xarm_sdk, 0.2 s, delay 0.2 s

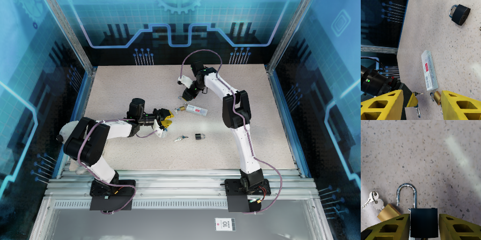R 487 -37 56, 14 48 -87, 88 -47 -12, 24. L 306 43 115, 25 -90 -36, -32 27 -91, 35. Camera -190 -7 946, 51 0 -86, -1 -100 -1
right.set_servo_cartesian([487.0, -36.7, 56.0, -172.4, -28.9, 58.1])
right.set_gripper_position(221)
left.set_servo_cartesian([306.0, 43.3, 114.6, -111.3, -12.5, -159.6])
left.set_gripper_position(323)

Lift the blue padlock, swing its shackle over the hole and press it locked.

right.set_servo_cartesian([443.3, -31.4, 101.0, -176.6, -36.9, 76.2])
right.set_gripper_position(0)
left.set_servo_cartesian([302.8, 37.1, 111.2, -103.1, -2.0, -167.9])
left.set_gripper_position(327)
